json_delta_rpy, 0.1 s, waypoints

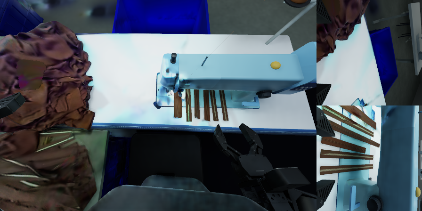R 182 -229 73, 87 7 -49, 8 -100 0, 85. L 262 442 243, 73 -33 -59, -40 -92 1, 108. Camera 147 27 522, 23 4 -97, 3 -100 -4

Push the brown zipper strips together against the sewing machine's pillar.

{"right": {"position": {"x": -7.1, "y": -6.1, "z": 1.3}, "rotation": {"roll": -0.2, "pitch": 0.0, "yaw": 0.2}}}
